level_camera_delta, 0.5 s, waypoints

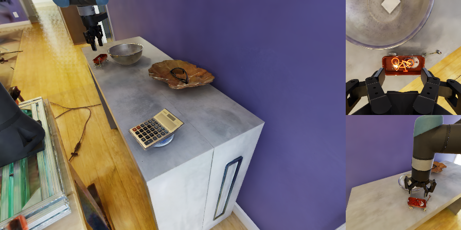R -424 330 1006, 0 100 1, -19 1 -98, 62. Camera 436, -3 64 77, 100 4 0

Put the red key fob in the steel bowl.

R498563500500499500499
